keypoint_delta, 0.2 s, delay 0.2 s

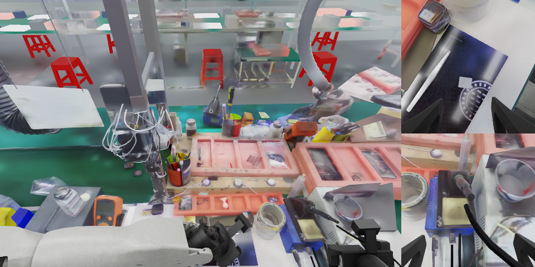R 380 568 199, 9 61 79, 99 -14 -1, 89. L 92 683 229, 44 86 25, 51 -1 -86, 50. Base. Camera 789, 0 67 74, 100 0 0

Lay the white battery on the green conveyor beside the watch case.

R500500500500500500500500500 L516534503497503484503503497
